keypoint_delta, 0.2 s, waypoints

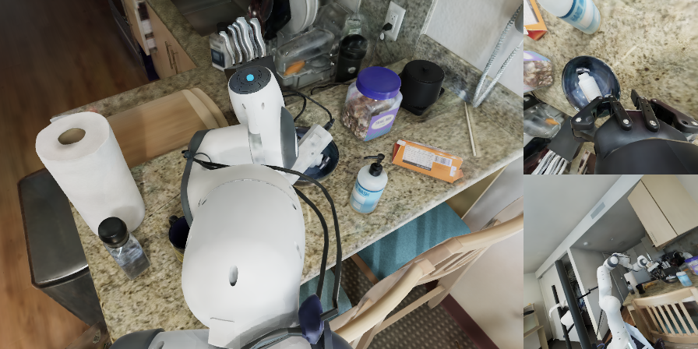R 49 698 539, 21 96 19, -66 28 -69, 41. Camera 788, 0 79 61, 100 0 0

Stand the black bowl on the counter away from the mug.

R515516492474501515500498506
